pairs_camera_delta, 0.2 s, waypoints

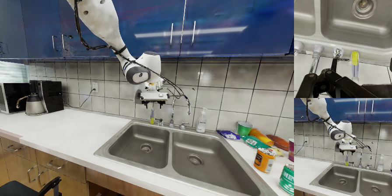R 46 66 629, 8 77 63, -99 1 11, 86. Camera 598, 6 -98 -17

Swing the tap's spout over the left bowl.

position x=+67 y=-6 z=-9 rotation rx=+4.5 ry=+6.4 rz=+4.5 grip=-1
